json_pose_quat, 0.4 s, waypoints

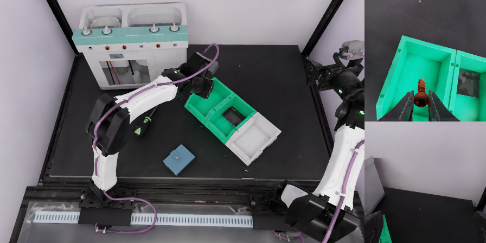R 335 -353 404, 95 26 -19, 26 -96 -1, 86. L 399 -43 174, 50 -43 -75, -55 -83 11, 13. Camera -176 22 955, 47 3 -88, 4 -100 -1
{"right": {"position": [0.335, -0.353, 0.404], "rotation": [0.089, -0.765, -0.099, -0.630], "gripper": 0.086}, "left": {"position": [0.399, -0.043, 0.174], "rotation": [0.150, 0.901, -0.250, 0.321], "gripper": 0.013}}

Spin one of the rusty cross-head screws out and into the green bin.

{"right": {"rotation": [0.090, -0.765, -0.099, -0.630]}, "left": {"position": [0.412, -0.057, 0.106], "rotation": [0.093, 0.893, -0.369, 0.241], "gripper": 0.000}}
